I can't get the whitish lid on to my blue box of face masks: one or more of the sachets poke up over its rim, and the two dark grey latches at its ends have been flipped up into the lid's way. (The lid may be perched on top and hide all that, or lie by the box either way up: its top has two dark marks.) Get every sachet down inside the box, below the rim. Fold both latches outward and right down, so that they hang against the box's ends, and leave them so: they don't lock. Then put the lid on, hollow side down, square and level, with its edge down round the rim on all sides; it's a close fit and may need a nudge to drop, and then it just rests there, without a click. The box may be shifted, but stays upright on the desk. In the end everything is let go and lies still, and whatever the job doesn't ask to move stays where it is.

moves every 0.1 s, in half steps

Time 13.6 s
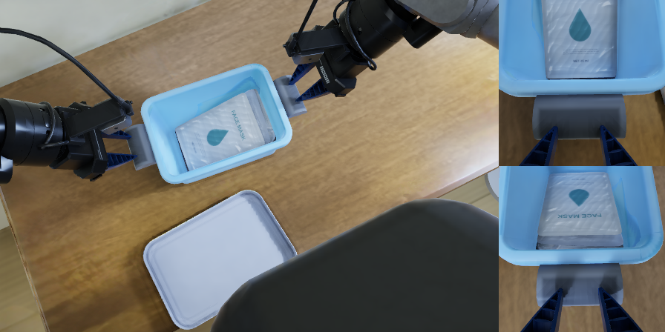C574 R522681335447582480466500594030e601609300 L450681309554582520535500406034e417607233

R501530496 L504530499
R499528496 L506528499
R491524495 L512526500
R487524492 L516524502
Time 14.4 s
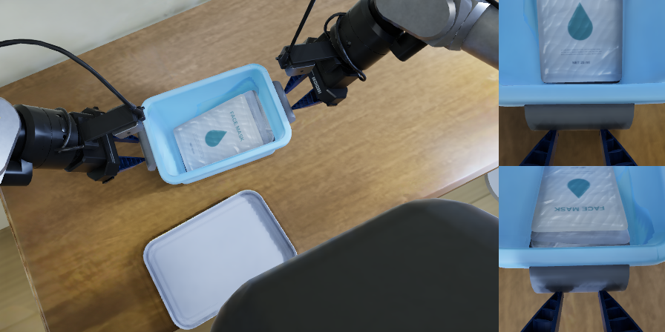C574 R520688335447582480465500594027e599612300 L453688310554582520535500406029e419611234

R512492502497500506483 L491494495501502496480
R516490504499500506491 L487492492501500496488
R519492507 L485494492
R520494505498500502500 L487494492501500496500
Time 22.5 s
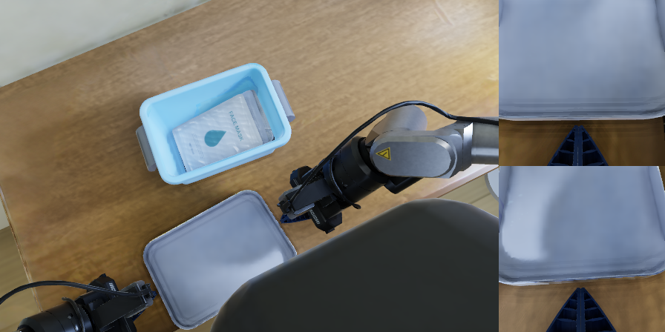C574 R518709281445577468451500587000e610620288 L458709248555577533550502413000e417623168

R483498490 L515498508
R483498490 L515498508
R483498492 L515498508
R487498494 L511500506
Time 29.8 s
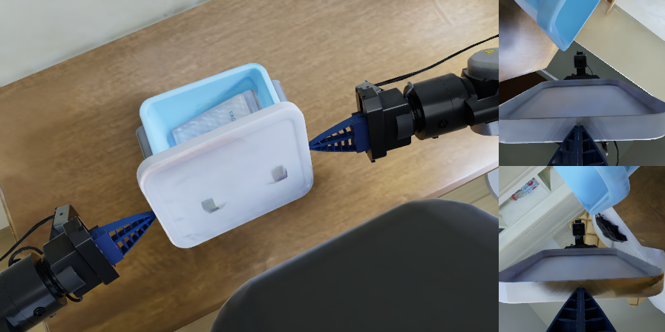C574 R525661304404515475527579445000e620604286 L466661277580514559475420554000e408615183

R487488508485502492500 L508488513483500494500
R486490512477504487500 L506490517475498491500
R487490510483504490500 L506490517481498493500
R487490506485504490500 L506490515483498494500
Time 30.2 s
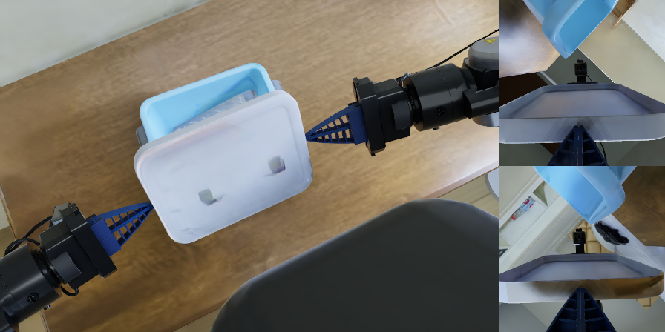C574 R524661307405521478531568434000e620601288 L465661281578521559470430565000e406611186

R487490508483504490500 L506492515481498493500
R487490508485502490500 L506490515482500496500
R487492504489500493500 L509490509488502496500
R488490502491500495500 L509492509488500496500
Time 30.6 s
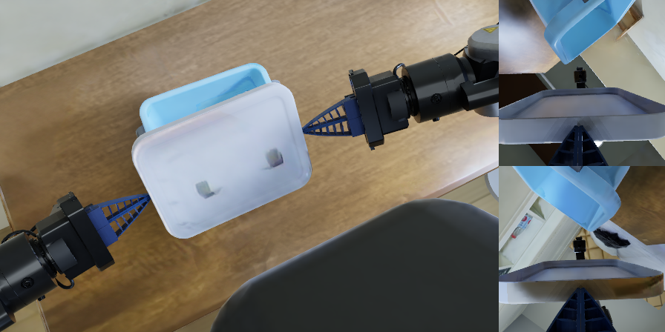C574 R523661310406527478534558426000e619598289 L464660284577527558466440573000e405608189

R488490502489500494500 L509494511486500496500
R489492505489500494500 L509492509488502496500
R487492504491500495500 L509490509490502497500
R488492502493500495500 L509492509490502497500
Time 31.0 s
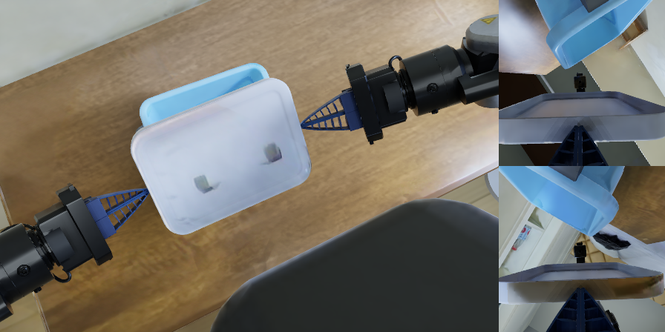C574 R522661312408532478536550421000e618597290 L463660286577531556465448578000e404605191

R490490501494500497500 L509492507492502497500
R490490497 L510494503
R490492497496498499500 L510494503496502498500
R488492496494500497500 L509494505492500497500
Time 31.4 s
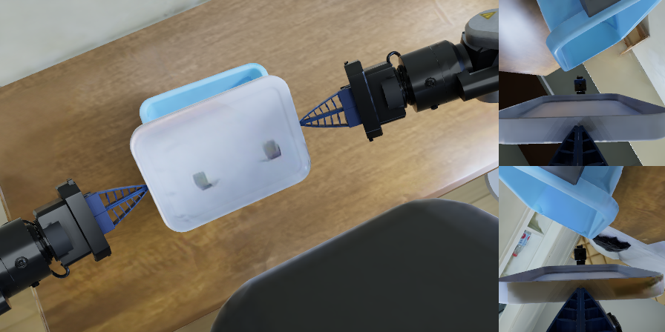C574 R522661313408534479536546419000e618596291 L463661287576534555464452580000e404604193

R488492500494500497500 L509492507494502497500
R490492499494498497500 L509494505494502497500
R490492499494498499500 L510494503494502497500
R490492499494500499500 L509494505494502497500
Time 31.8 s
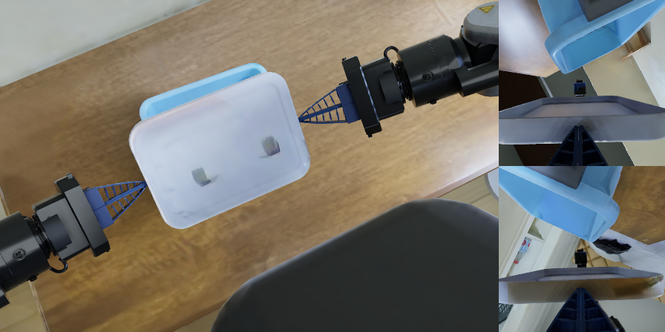C574 R521661315409536478537542417000e617595292 L462660289576536554463456582000e404603195

R488492498494500497500 L509494505492502497500
R488492500494498497500 L509494505492502497500
R490492499494498497500 L509494505494502497500
R490492499494498497500 L509494507494502497500
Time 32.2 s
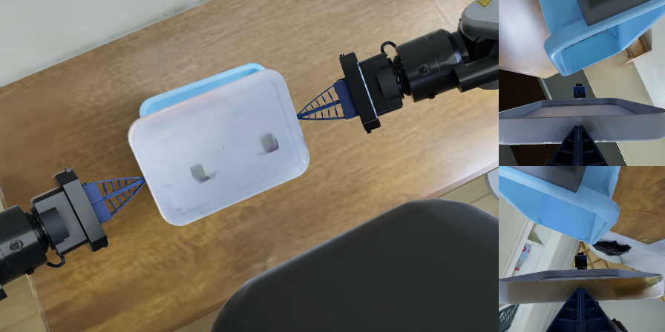C574 R521661316411539478537537415000e616594292 L462661290576539553461461584000e403602197

R490494497 L510494503
R490492497 L512494500
R491494495 L514494498
R491494495 L512494498
R491494493 L512494498
R493494493 L512496498
R493494493 L512496498
R491494493 L512494498
R491494493 L512494498
R491494493 L512494498
R491494493 L512494498
R491494493 L512494498
R491494493 L512494498
R491494493 L512494498
R488496502491500495500 L509496507490502499500
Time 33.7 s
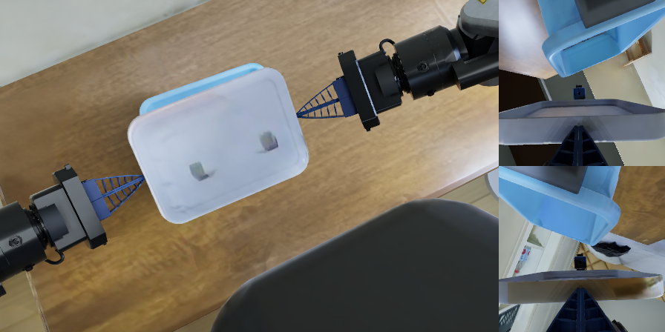C574 R520661316412541477538534414000e616593293 L461661291576540552461464585000e403601198

R484498512483504488500 L506498519478502497500
R484494518486504486500 L503496527478502499500
R484496518488502486500 L503498525480502501500
R482498518490500487500 L503500525482504502500e505470555
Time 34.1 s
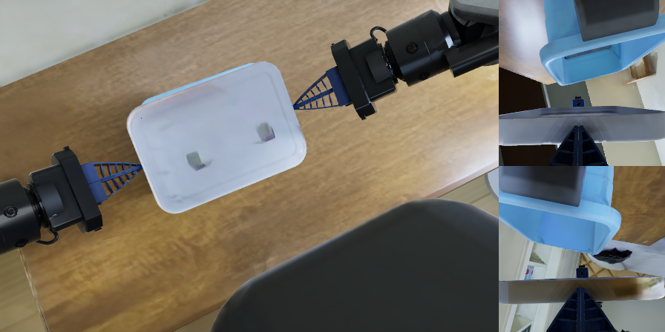C574 R519662321416549476537520409000e613592296 L460662296575548545460478589000e404597206

R482500518490500487500 L501502524484504502500e509468558
R482500516491502489500 L501502524483504504500
R482500516493502489500e467480524 L501504524485504504500
R482502516493500489500e458466529 L503504525487504504500
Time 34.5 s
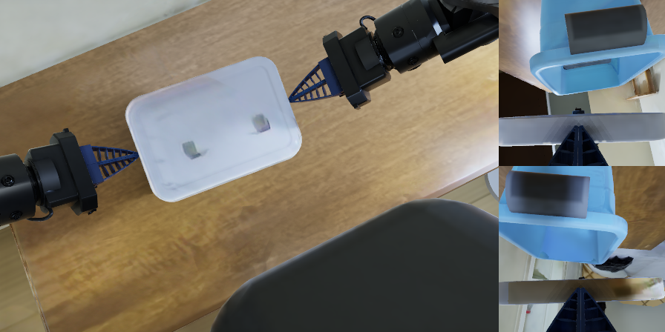C574 R518664325421556475536510407000e608590300 L458663301573556539461487591000e406592217

R482502518495500489500 L503506521487504504500
R484502514497498490500 L504504519490504503500
R484502512497500492500 L504504519490504503500
R485500510497500494500 L504506517490502503500
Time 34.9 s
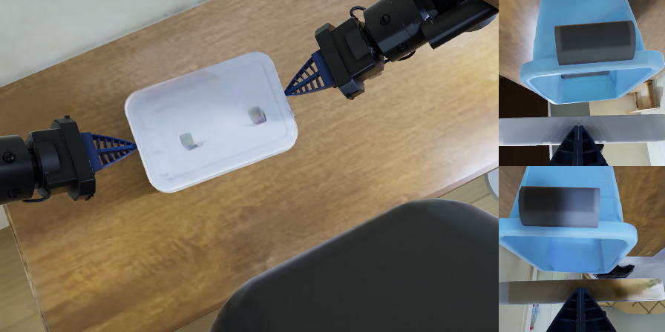C574 R517666328425561474536505407000e600585304 L456665305572561534462493592000e410588226

R485502508497500496500 L506506513494502503500
R485504504497498496500 L507508507494504501500
R488504502 L507506507494504499500
R488504502496498498500 L507506507
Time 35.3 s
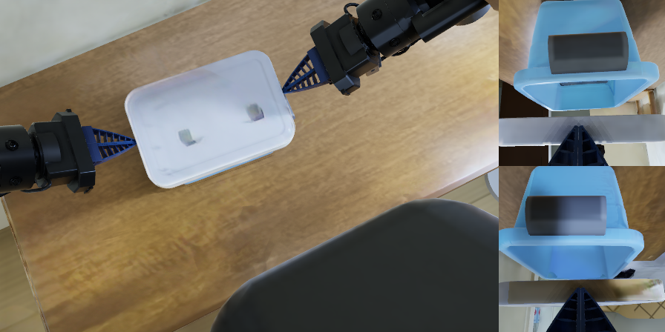C574 R516667330428564474536502407000e596584306 L455667307571564531463496593000e413587231

R488504500 L507506507496502499500
R488502500498500498500 L507506505
R490500501 L510502503496502499500
R488500498 L510502501
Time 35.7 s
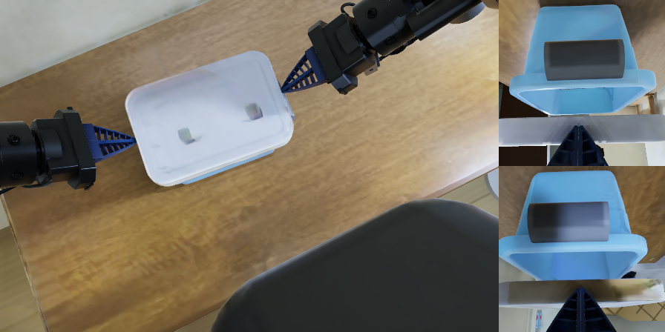C574 R515669331429565474535500406000e593583307 L455669308570565530463498593000e414587234

R490502497 L510504499
R491502495 L512504498
R491502495 L512506498
R490502497 L512506500
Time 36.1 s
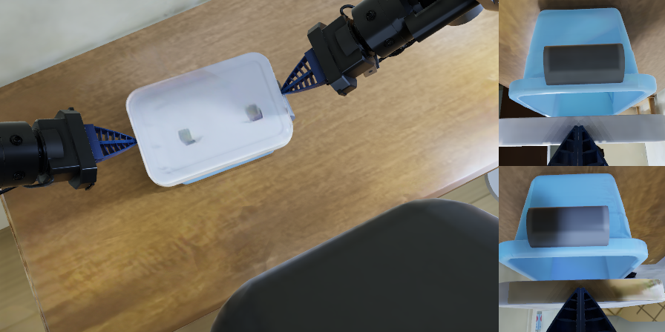C574 R515670331429565474535500406000e593584307 L455670308570565529463498593000e415588234

R490504497 L512506500
R490504497 L512506500
R490502497 L510506499
R490502497 L510504499
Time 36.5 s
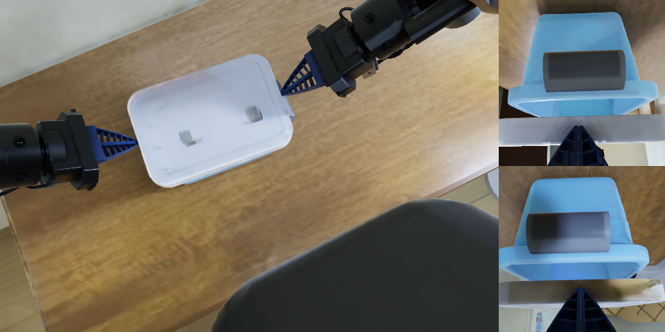C574 R515672331429565474535500406000e593585307 L455672308570565529463498593000e415589235

R490502497 L510504497
R490504497 L512504498
R490500497e502514500 L512502500
R490498497e502512498 L510500501e498512498
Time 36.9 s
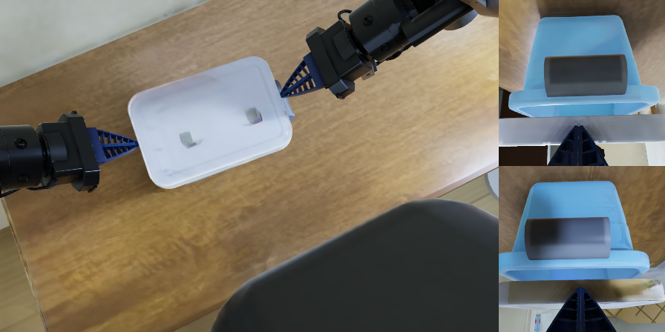C574 R515673331429565473535500406000e593587307 L455673308570565529463498593000e415590235

R490494497 L512498502e499510496
R490494497 L512496500
R490494497 L512496500
R490494497 L512496500
R491494495 L510496499
R491494495 L510496499
R491494495 L510498497
R491494495 L510498497
R491494495 L510496499
R491494495 L510498499
R491494495 L510498499
R491494495 L510498499
R491494495508498503500 L511504495508502499500
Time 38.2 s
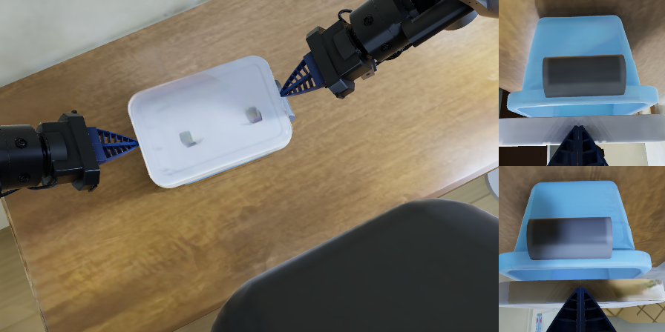C574 R515673331429566475535501406000e594587307 L455673308570565530463496593000e414591234

R491496493516496504500 L511510493518502498500
R491494491520496505500 L511512493520500499500
R489494491520496503500 L511512495518498498500
R491492491512496504500 L511504495510500497500
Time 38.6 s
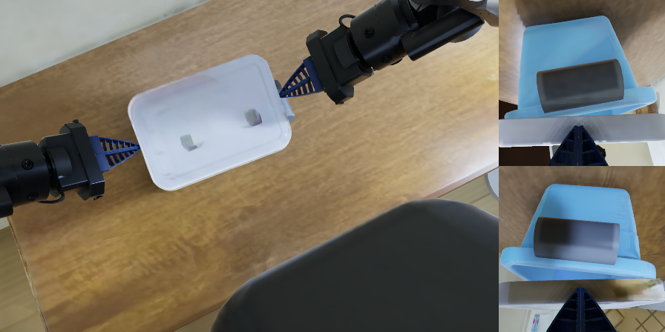C574 R515674331429568482536514408000e597585305 L455676307569561539463484591000e412593229

R491492493 L511500495
R494494501 L513494506
R497496506 L515496510
R497498506 L517496512
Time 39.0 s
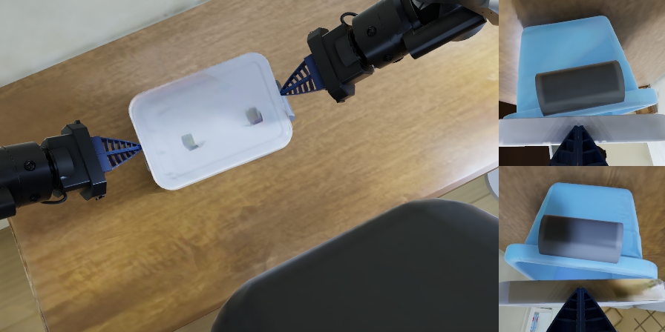C574 R516673332428567483536515408000e598585305 L455677308569561539463483591000e412594229

R497498506 L517494512
R497498506 L515494512
R497498508 L514494514
R497498508 L516494514
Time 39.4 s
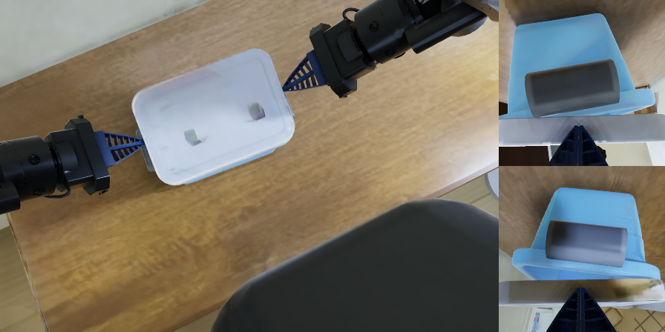C574 R517674334428567483536515408000e597585306 L456677311569561539463483591000e413595231

R497496508 L516494514
R497496508 L514494514
R497498508 L514494514
R494502501498500502500 L513494508498500498500
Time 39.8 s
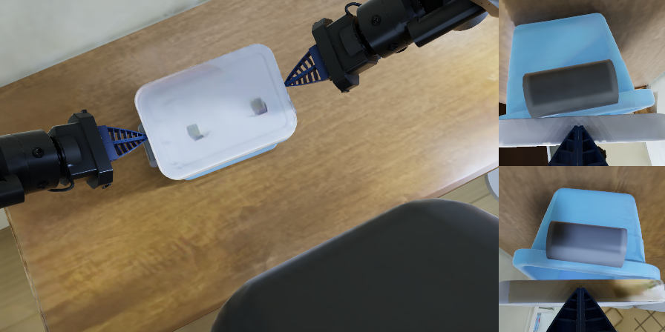C574 R518674336428567483536515408000e596587306 L457677313569561539463484591000e414596233

R492504497496500501500 L512496502496502499500
R491506495494498503500e496522501 L510498499496502499500
R491506493492498503500e494526501 L508498499496502499500
R491508493492500503500 L508498497494502499500
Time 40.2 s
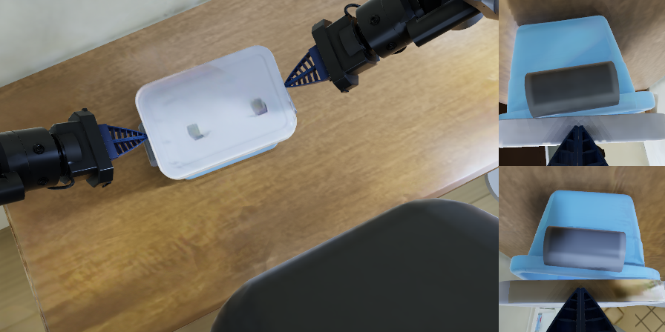C574 R517675336428566480536511407000e595590306 L457677313568563537462486592000e415595234

R491508493494498503500 L508498497494502499500
R491506495492498503500 L510500499492502499500
R491506495492498501500 L510502501492502497500
R490506497490500499500 L510504501492504497500
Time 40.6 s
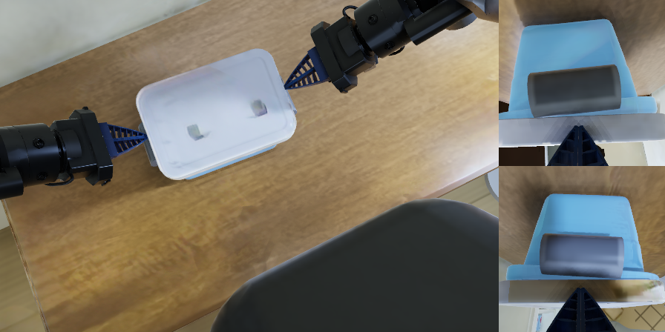C574 R517677336428565477536507407000e593593307 L457677313569564534463491592000e416595236

R491506495490500501500 L508504499490502497500
R491504495494498501500 L510502499494502497500
R491500495 L510500499
R500498498 L501498496
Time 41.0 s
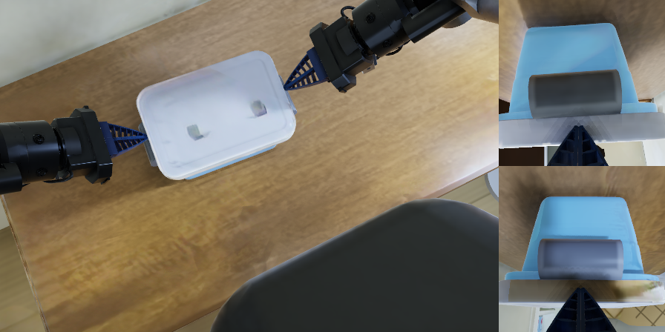C574 R517678336428565475536504407000e591594308 L457678313569565532463494593000e418596238

R508498501 L491498493
R515498508 L483500492
R523502513 L477504491
R525500511504500502530 L473500490504500501530
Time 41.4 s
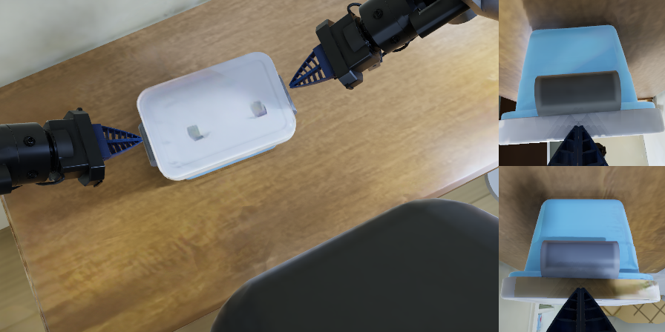C574 R520678337428564474537504407004e591595308 L454677312570564531464494593004e417596237

R525498511505500505530 L471498488508500501530
R527496512507502505521 L473498488506498501521
R525498511508502503500 L479500489506498501500
R523492509506500503531 L479494491506500501531e485506476
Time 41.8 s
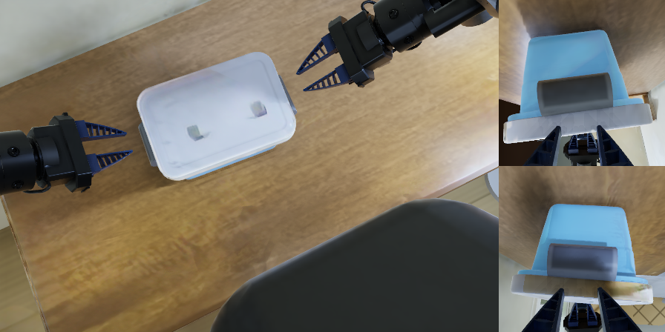C574 R525677339426563477537509407036e594595306 L449676310570563535464489593035e414596233

R523484509505500505531 L477488489506500501531
R525482511507500505518 L477482491508500501518
R519488509506500503500 L481490491
R515486506504500502529 L483488492504500501529
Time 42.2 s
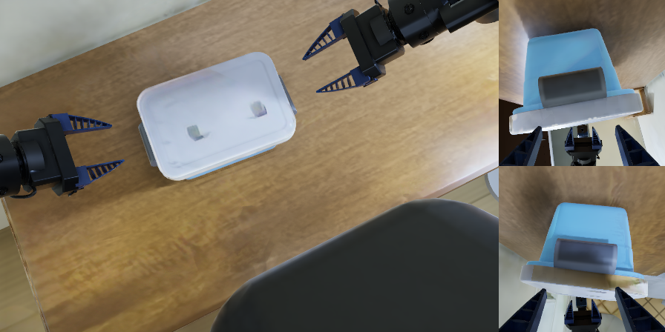C574 R529674341424562479536513408066e597594305 L446673309569562537464484592066e412596229

R517480506505500505529 L483484490506500501529
R521478509505500505516 L479480491506500501516
R517484506 L485486494
R507492505 L493494495
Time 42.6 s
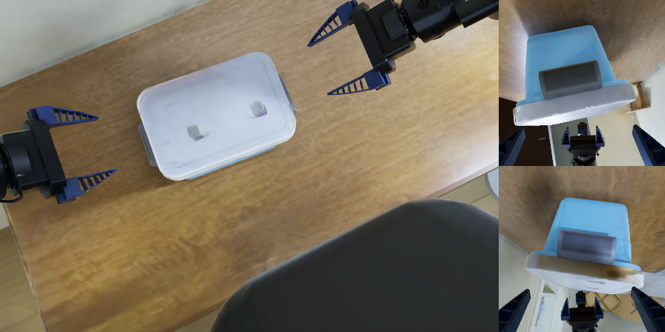C574 R531670342423560480536516408088e599592304 L443670307569561539464481592088e410594227

R503498504
hold
hold
hold
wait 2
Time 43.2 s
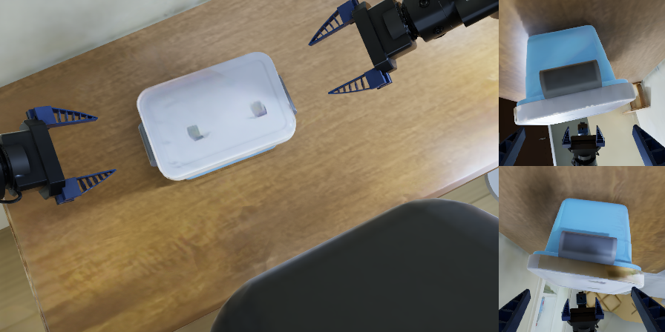C574 R532670342423561481536516408088e600592304 L442670307569561539464481592088e410594226

hold
hold
hold
hold
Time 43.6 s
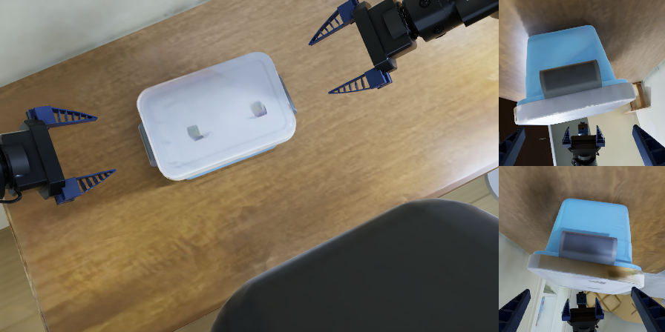C574 R532670342423561481536517408088e600592304 L442670307569561539464481592088e410594226

hold
hold
hold
hold
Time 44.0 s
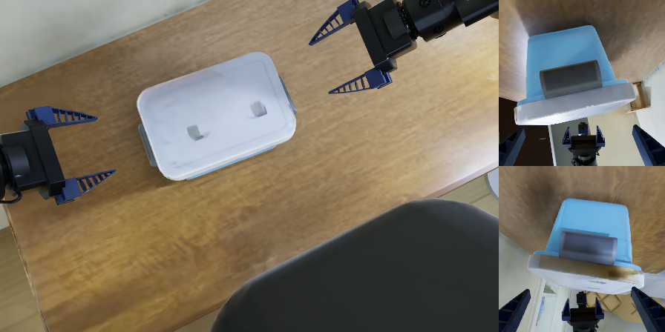C574 R532670342423561481536517408088e600592304 L442670307569561539464481592088e410594226

hold
hold
hold
hold
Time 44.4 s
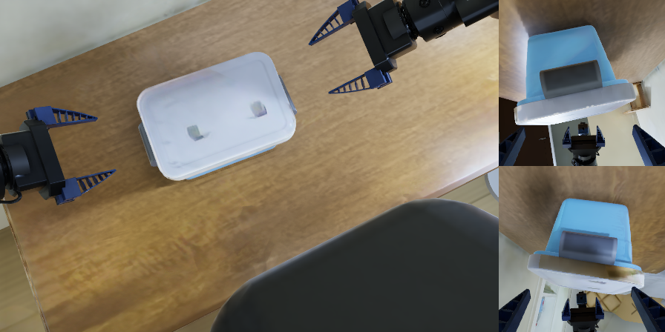C574 R532670342423561481536517408088e600592304 L442670307569561539464481592088e410594226

done
